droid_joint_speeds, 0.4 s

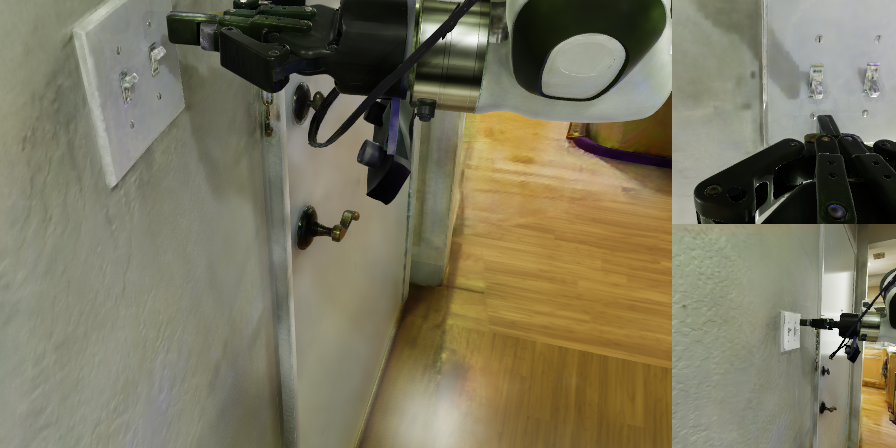R joints 6 -10 -13 -130 139 138 -147, 673 -10 530, 94 33 4, -33 94 -1, 0. Camera 340 442 770, 33 -72 -61, -91 -42 0

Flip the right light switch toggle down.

[0.00, 0.03, 0.00, 0.01, 0.02, -0.02, -0.02, 1.00]
